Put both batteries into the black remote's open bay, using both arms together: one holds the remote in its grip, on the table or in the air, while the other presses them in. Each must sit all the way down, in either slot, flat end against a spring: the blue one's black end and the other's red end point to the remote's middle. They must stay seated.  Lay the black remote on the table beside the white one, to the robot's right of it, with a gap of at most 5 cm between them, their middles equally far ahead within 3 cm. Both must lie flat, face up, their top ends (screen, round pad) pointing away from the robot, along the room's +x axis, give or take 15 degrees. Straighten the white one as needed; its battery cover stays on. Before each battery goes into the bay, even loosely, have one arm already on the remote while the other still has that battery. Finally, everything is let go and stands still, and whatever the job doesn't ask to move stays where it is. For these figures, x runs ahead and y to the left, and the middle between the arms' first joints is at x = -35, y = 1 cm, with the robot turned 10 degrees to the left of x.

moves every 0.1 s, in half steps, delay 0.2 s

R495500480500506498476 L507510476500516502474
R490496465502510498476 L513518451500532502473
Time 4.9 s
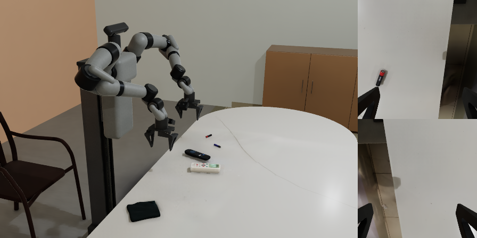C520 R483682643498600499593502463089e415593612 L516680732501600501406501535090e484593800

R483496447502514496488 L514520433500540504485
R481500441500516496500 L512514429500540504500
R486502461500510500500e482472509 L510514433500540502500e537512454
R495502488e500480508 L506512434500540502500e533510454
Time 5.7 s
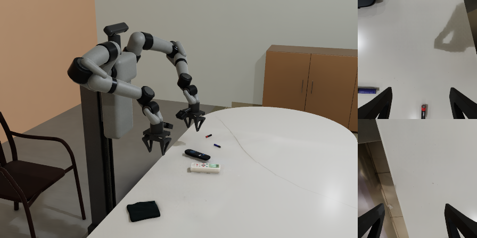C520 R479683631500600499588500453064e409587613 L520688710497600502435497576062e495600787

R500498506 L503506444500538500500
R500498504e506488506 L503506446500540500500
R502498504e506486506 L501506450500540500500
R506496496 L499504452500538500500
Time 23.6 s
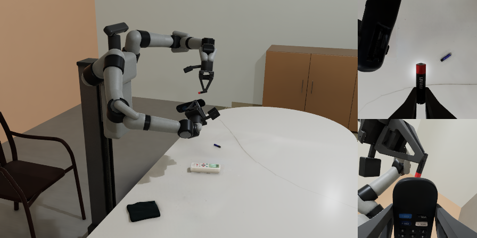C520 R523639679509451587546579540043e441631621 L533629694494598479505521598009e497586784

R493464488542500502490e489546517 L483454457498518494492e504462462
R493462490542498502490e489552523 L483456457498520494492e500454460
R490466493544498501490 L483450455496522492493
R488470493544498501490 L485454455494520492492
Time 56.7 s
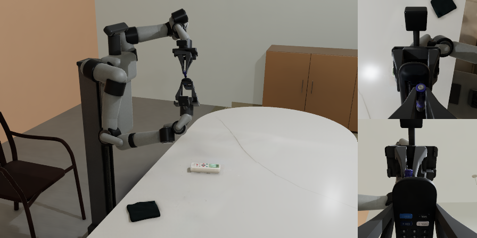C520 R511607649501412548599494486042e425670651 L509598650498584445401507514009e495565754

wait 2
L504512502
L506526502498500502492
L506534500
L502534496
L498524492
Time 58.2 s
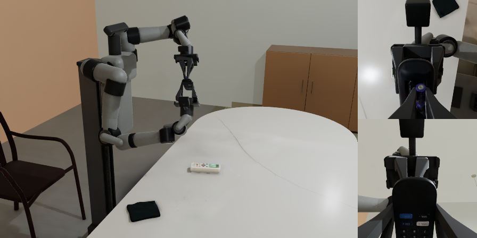C520 R511607649502412548599494486042e425670651 L510605650498582443401507514009e497568756

L499516512
L498514508
L498514506
L498516506
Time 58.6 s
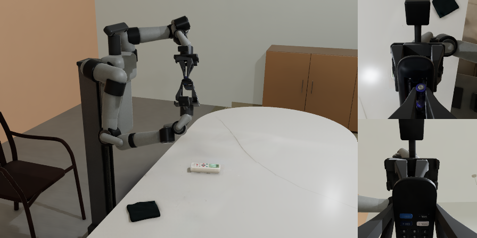C520 R511607650502412548599494486042e425670651 L510605651498582442401507514009e497569758

L498516506
L498514506
L498514506
L498514506
L498514506
L498514506502500502514
L498514506502500502507
L498514506504500502505
L496510502
L498510502
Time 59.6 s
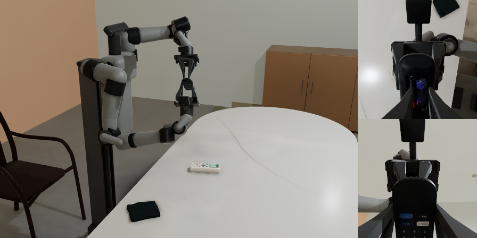C520 R511607650502412548599494486042e425670651 L510606651498582442401507513017e497569758

L498510504
L498500506
L500490506
L502476506504500500500
L504462502
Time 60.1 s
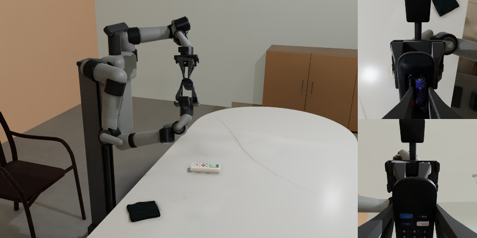C520 R511607650501412548599494486042e425670651 L510606652497583444401505514016e497568758

L502468498500500496485
L498484496500502496485
L498494496
L500494496
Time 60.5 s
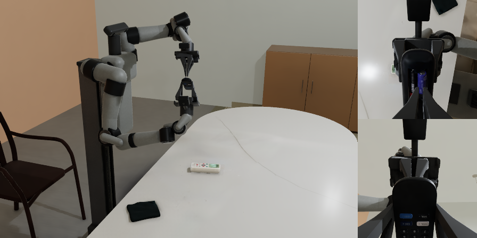C520 R511607650501412548599494486042e425670651 L510602653497583445401505513000e496566758

L498494496
L498494496
L498500496
L500504494
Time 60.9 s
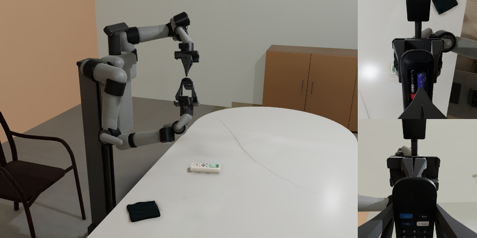C520 R511607650501412548599494486042e425670651 L510602653497583445401506514000e496566758

L500506492
L502504494
L504504498
L506502500
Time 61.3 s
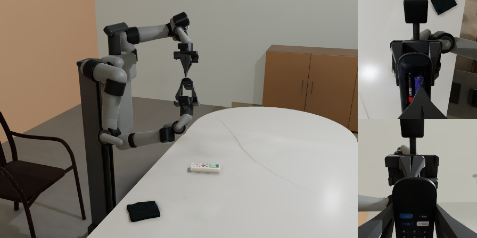C520 R511607650501412548599494486042e425670651 L509602652497584445401506515000e496566757

L506502500
L506502500
L506502500
hold
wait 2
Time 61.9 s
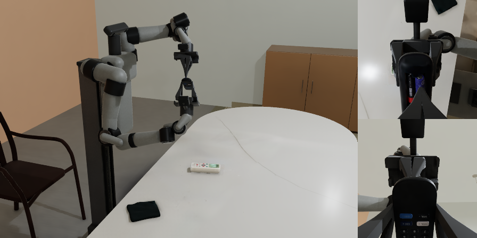C520 R511607650501412548599494486042e425670651 L510603652497584445401506514000e496567757

L502506496
L500512492
L497516490
L493516488
L491516486
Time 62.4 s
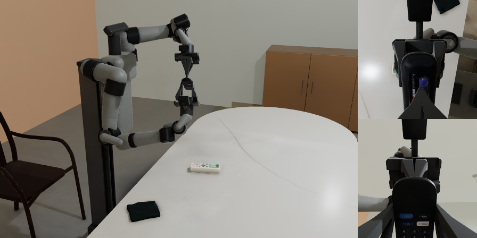C520 R511607650502412548599494486042e425670651 L511605651499584445401507513000e497568756

L489518487
L487522487
R498496502 L487526485
R498496502 L483522489502504506500
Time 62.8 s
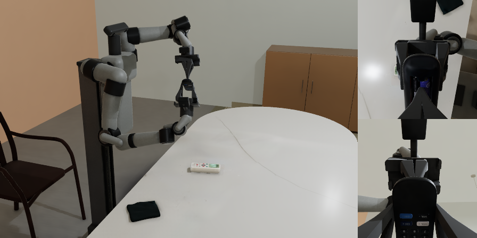C520 R511608649502412548599495485042e425670651 L512606650501583444401509512000e497569755

R496492504 L481518491502504506500
R496492506 L484498503502504504500
R496490508 L485480513502504506500
R496492508 L489466521500504504500
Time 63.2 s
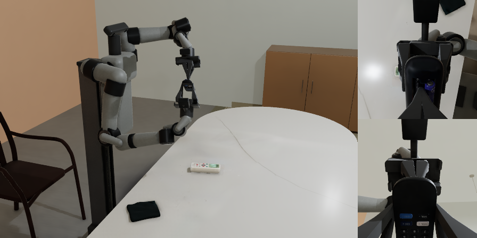C520 R512608648503412548599495485042e425670651 L512607649501583444401509512000e498569755

R500496504 L493460522
R502504498 L493470522
L497484522
L497492520
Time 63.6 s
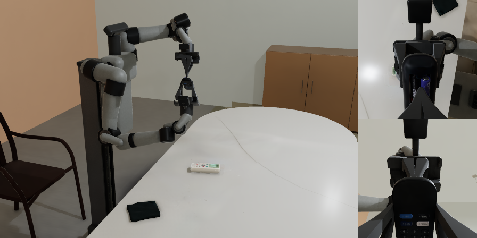C520 R511607650501412548599493486042e425670651 L511601652498583444401507514000e496567758

L497492516e487484515
L497492514e487484511
L497492512
L495492510
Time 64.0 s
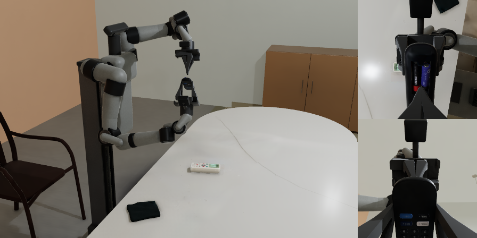C520 R511607650501412548599494486042e425670651 L512600656499583445401507513000e495565760

L492492508
L492494506
L492494504
L492494500
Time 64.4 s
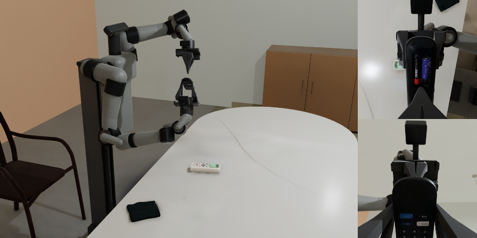C520 R511607649501412548599494486042e425670651 L512600658498584445401507513000e494564762

L492494500
L492494500
L492494500
L494496498
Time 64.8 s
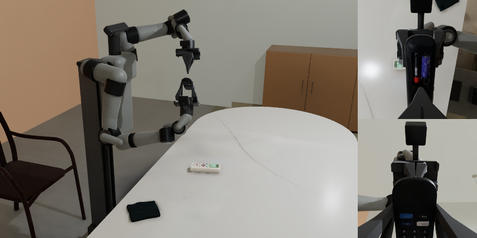C520 R511607649501412548599494486042e425670651 L511600658498584445401506513000e494564762

hold
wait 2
L493506486
L490510473
L491510477
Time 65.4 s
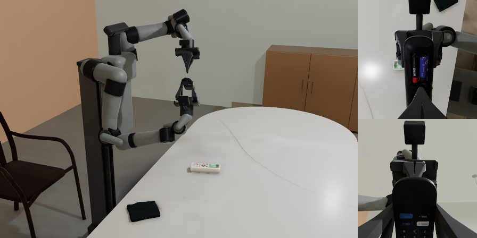C520 R511607649501412548599494486042e425670651 L511599658498583445401507514000e494564762

L495514480
L501516482
L501514484
L497516488
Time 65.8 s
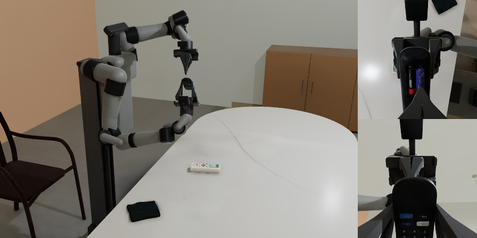C520 R511607649501412548599494486042e425670651 L510601653498583445401507514000e495564759

L501516490
L504518492
L502512494
L504510496
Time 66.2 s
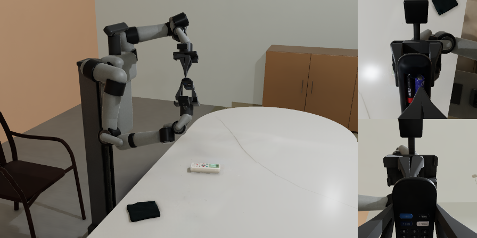C520 R511607649501412548599494486042e425670651 L509603651498583445401507515000e495565757

L502512494
L502516494
L500516494
L500514494
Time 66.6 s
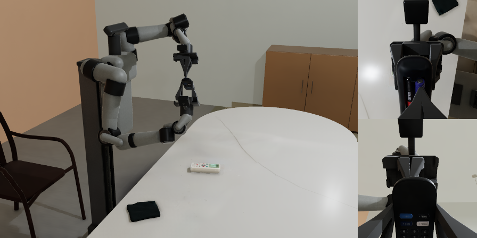C520 R511607649502412548599494486042e425670651 L509604651498583445401508514000e496566757

L498512496
L498510496
L498510496
L498510498
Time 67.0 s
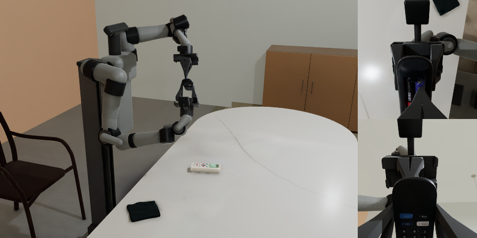C520 R511607649502412548599495485042e425670651 L510604651499583444401508514000e496566756

L498510498
L498508498
L498508498
L498508498
L498508498
L498512496
L498516494
L498516496
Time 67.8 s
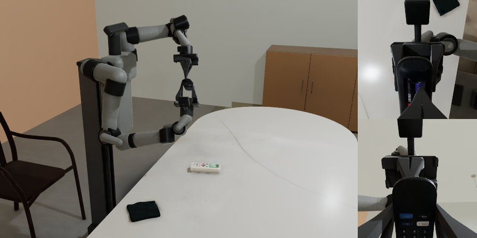C520 R511607649502412548599495485042e425670651 L510605650499583444401508514000e496567756

L498514496
L498518496
L498520494
R500496502 L496522494
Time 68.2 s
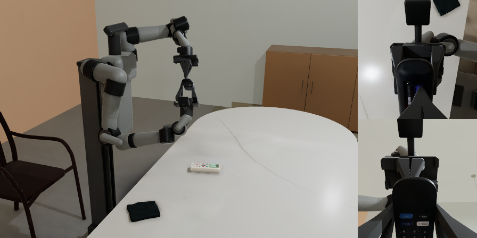C520 R511608649503412548599495485042e425670651 L510606649499583444401508513000e496567755

R498494504 L496522492
R498492504 L494522492
R496490506 L494520494
R496488506 L492518496
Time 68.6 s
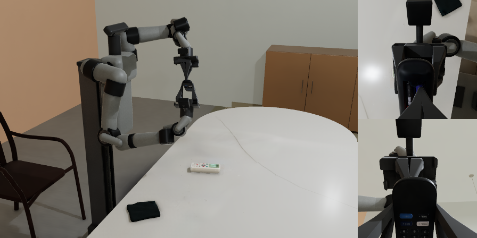C520 R512609648504412547599496484042e424670651 L510607649500583444401508513000e497568755

R496488508 L492518496
R496488508 L492516496
R496488508 L494516496
R494488508 L492518496
R494488506 L492518496
R496488508 L492516496
R496488508 L492520494
R494488508 L492522494
R494488508 L492524494
R494486508 L490522495
R494484508500498494490 L492500506
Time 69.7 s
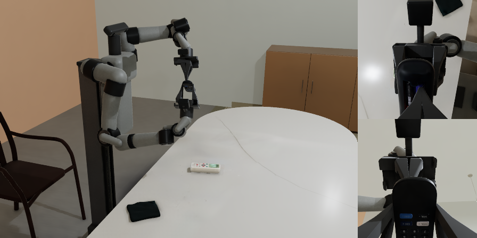C520 R512609648505412547599497484042e424670651 L510607648500583444401508513000e497568755

R494484508500498494490 L495480518
R494484508500498494490 L498466528
R498492504 L502460532
R502504498 L504472530
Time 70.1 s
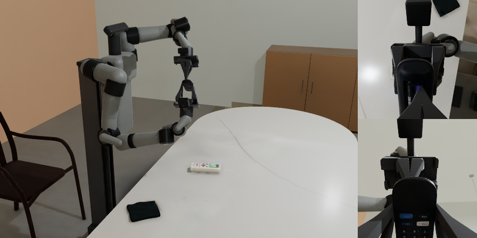C520 R511607650502412548599494485042e425670651 L509605650497583444401506514000e496567756

R502508496 L507480526
R502506498 L507490522
R502506498 L505490518
R502504498 L507490516
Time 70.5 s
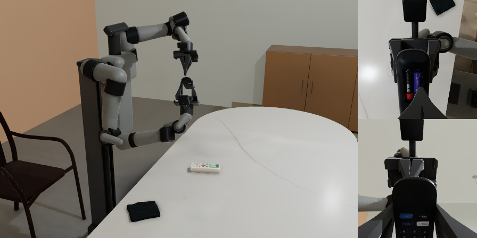C520 R511606650501412548599493485042e425670651 L509601654496583444401505515000e495565760

L507490516
L507488516
L505488516
L505492512
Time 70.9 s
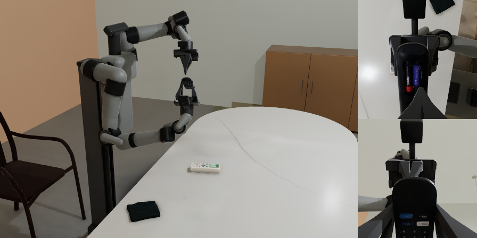C520 R511606650501412548599493485042e425670651 L509600656496583444401505515000e494564761

L504494508
L504496508
L504496508
L504496506
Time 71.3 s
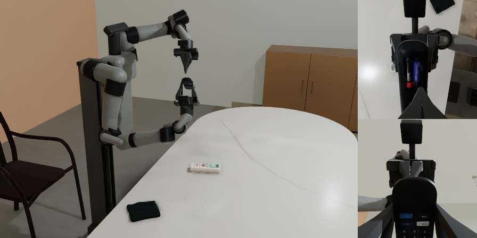C520 R511606649501412548599493485042e425670651 L509600657496583444401505515000e494564762

L504496506
L502496504
L502496504
hold
hold
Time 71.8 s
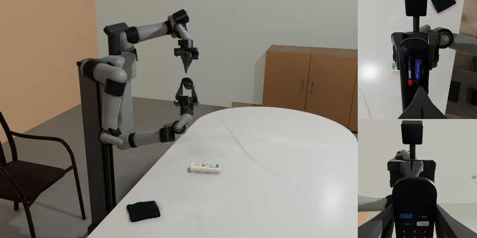C520 R511606649501412548599493485042e425670651 L510599657497583445401506514000e493564763

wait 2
R502510504488506501490 L513494525
R504518508478512501490 L529488550
R504520508476512499490 L539486558
R502516504476512499490 L539492558
R504518506476510499490 L533498558
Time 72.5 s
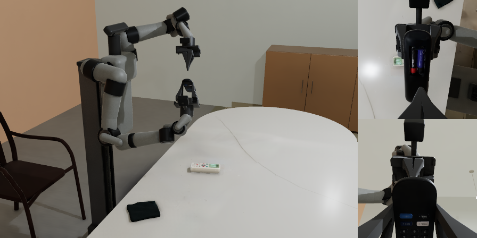C520 R512610651505417556598492480042e424670649 L514597666498584445401507514000e491563769

R502514504474512498490 L540498564
R502506502482508499490e490486473 L528500542
R500508500482508499490e488484469 L526502541
R502514502478508499490 L527504549
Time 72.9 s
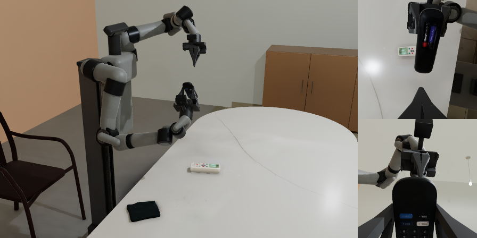C520 R513614652509426567596489474042e423668646 L521596677499584445401507513000e487563779

R506518504474510500490 L538504564
R502510502484506499490 L528506542
R502512500478508497490 L522504539
R504526502466512496490e486476463 L525504545
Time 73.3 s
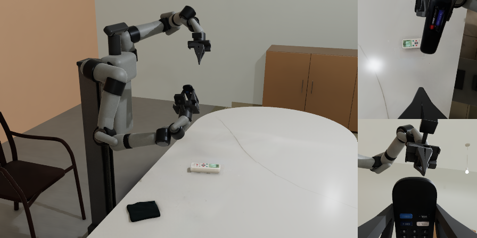C520 R513617653513435575595485471042e421666642 L527596687499583445401507513000e483563785

R506532498460516496490e483470453 L524504539
R506534498460514498490 L513504515
R506536496460512498490 L500504498
R506536492460512496490 L500504496
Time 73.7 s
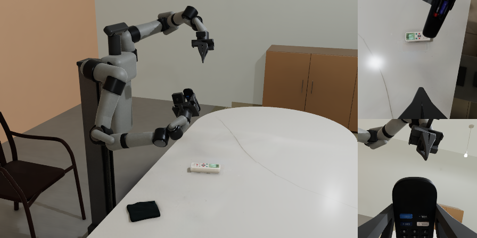C520 R514624653520454587591476467042e418662636 L530596693499583445401507513000e481564789

R503536490460510494490e488466459 L500504496
R503536490460510494490e485460455 L500504496
R505542488458508496490 L498504496
R507542486460508496490 L498502496
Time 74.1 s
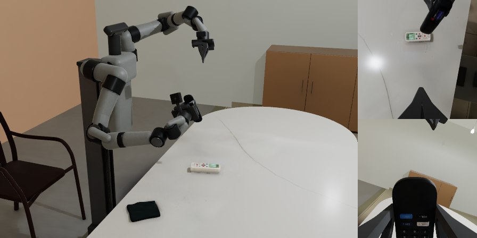C520 R515633652525479594588464469042e416658631 L530596693498583445401507513000e481564789

R505542482460506496490e494460464 L500502498
R503542480460504494490e494452458
R505544476458502494490
R505542476458502494490
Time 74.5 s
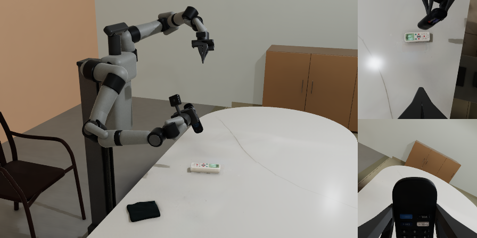C520 R515643649529505596585453477042e415652625 L530596693498583445401507514000e481564789

R503542476460498494490e504456470
R501544476460496494490e506448466
R504544470458496494490
R504538470459494492490
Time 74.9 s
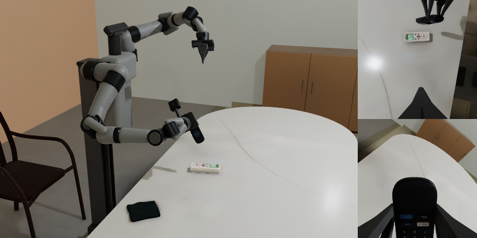C520 R515654645528531591584446493042e416645620 L530597693498583445401507514000e481564789

R504538474460492494490e517458479
R503540476462490496490e517450477
R502534468460490494490
R506526464460490494490
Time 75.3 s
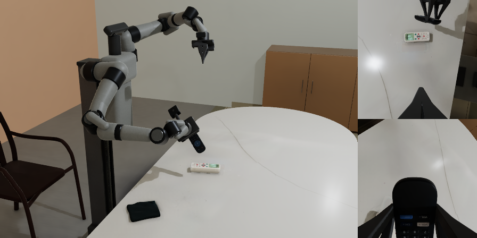C520 R515666640523557579582445516042e419638616 L530597693498583445401507514000e481564789

R504530472462486496490e523466489
R503534476464484496490e525462489
R505528476464484496490
R508522467464484494490
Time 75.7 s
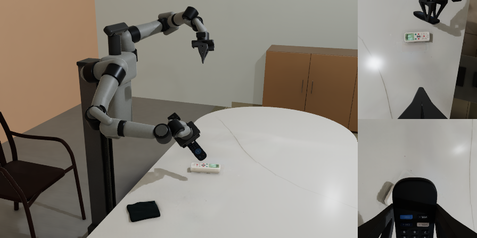C520 R514674637516573566578450537042e422634615 L530597693498583445401507514000e481564789

R507522476466482496490
R505528482466482498490e524468495
R503528482464480500490e524462493
R507516476464480496490
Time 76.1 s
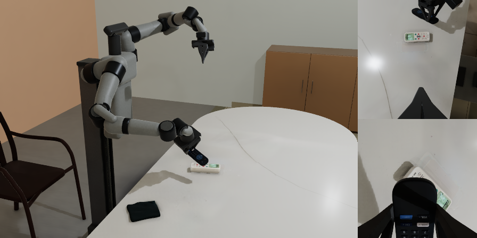C520 R514682632510588547572461558042e426632614 L530597693498583445401507514000e481564789

R510512471466482496490
R507520484468480500490
R506508492480486499490e516476499
R506504496484488499490e514470495
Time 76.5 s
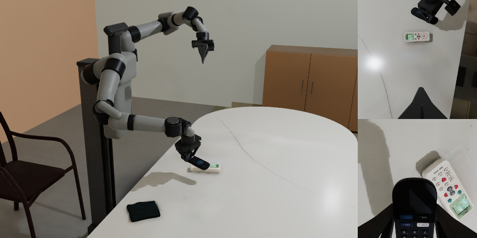C520 R514688627504597526562477575042e430628614 L530597693498583445401507514000e481564789

R509502481480488497490
R509504477478490497490
R508500494488492499490
R506500498490492501490e510482499
